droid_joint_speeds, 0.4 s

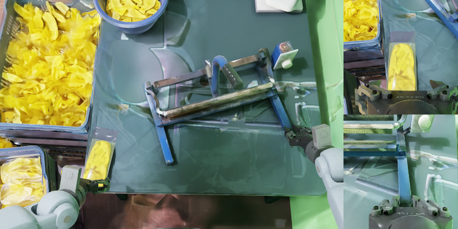R joints -68 39 21 92 43 -35 -7, 483 -398 36, 60 14 -79, 24 -97 1, 27. L joints -13 -9 92 -130 -96 12 -42, 321 263 94, 44 -8 -89, -19 -98 0, 102. Camera 115 14 1306, 32 -1 -95, -2 -100 0

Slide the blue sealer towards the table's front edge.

[-0.27, -0.08, 0.01, 0.21, 0.24, 0.18, 0.32, 1.00, 0.00, 0.00, 0.00, 0.00, 0.00, 0.00, 0.00, 0.00]
